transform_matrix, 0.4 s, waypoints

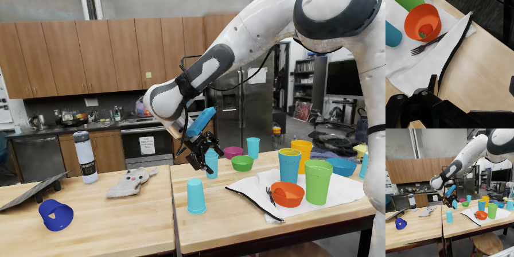R 406 223 192, -23 -59 -78, -61 71 -36, 88. Camera -199 452 489, 94 -23 -24, -26 -96 -8
matrix: -0.759 -0.609 -0.229 0.406 -0.390 0.708 -0.588 0.223 0.521 -0.357 -0.776 0.192; gripper: 0.088

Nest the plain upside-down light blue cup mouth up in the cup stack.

matrix: -0.408 -0.905 -0.123 0.436 -0.488 0.329 -0.808 0.324 0.772 -0.270 -0.576 0.157
